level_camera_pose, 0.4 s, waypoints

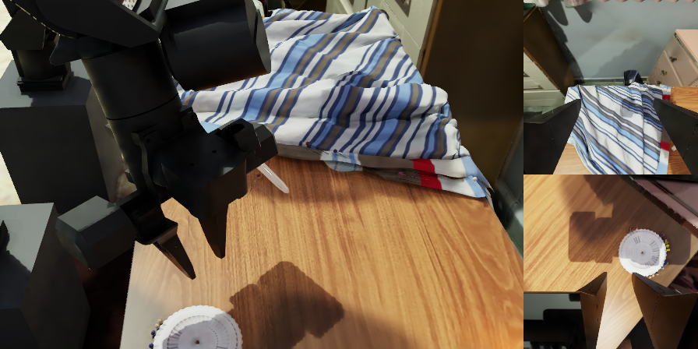R -51 354 304, 27 93 -24, -72 3 -69, 29. L 32 117 709, 78 62 4, 6 -2 -100, 86. Camera 406, 0 65 76, 100 -1 0
R487588326527593476428503431029 L508529427578562504506498400086

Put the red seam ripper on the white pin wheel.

R490590350501600495400500491028
